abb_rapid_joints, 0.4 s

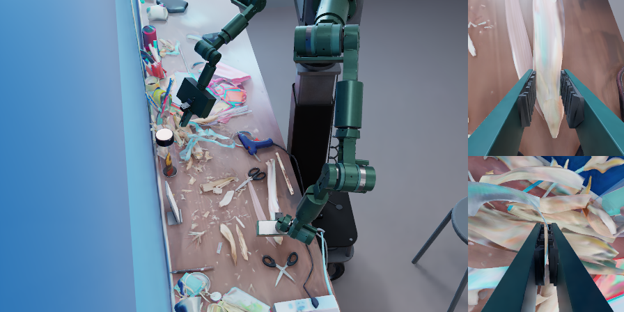R joints -73 98 67 -47 -10 38 5, 464 -66 61, 44 21 -87, 62 -77 12, 4. L joints 99 44 -28 -59 28 -26 -28, 138 469 38, -1 -57 -82, -100 2 1, 25. Torso joints 122. Base. Camera 319 1718 1577, -2 -72 -69, -100 3 0
T_ROB_R: MoveAbsJ [-72.7,97.8,67.0,-47.5,-9.9,37.8,5.3], vmax, fine, tool0;
T_ROB_R: g_MoveTo 4.2;
T_ROB_L: MoveAbsJ [99.5,43.7,-28.1,-58.6,27.9,-26.5,-28.1], vmax, fine, tool0;
T_ROB_L: g_MoveTo 25.2;
Set_torso [121.9];
Set_base [0.0,0.0,0.0];

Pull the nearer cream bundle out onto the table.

T_ROB_R: MoveAbsJ [-72.3,99.4,67.7,-44.5,-14.5,35.9,7.9], vmax, fine, tool0;
T_ROB_R: g_MoveTo 0.0;
T_ROB_L: MoveAbsJ [99.1,44.9,-28.0,-56.6,27.9,-27.3,-27.4], vmax, fine, tool0;
T_ROB_L: g_MoveTo 0.0;
